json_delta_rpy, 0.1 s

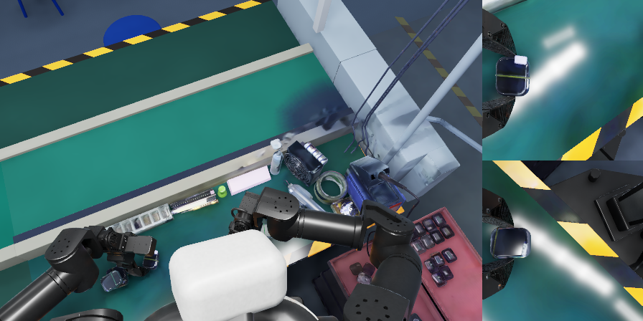R 280 -39 27, -16 7 -98, 41 91 0, 44. L 259 246 23, -6 -34 -94, -98 18 0, 56. Camera 25 -20 1227, 42 -2 -91, -5 -100 0

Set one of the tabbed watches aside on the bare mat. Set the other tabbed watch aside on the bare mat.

{"right": {"position": {"x": -0.1, "y": -0.4, "z": -1.5}, "grip": 0.34}, "left": {"position": {"x": -0.2, "y": 0.0, "z": -2.2}, "grip": 0.43}}
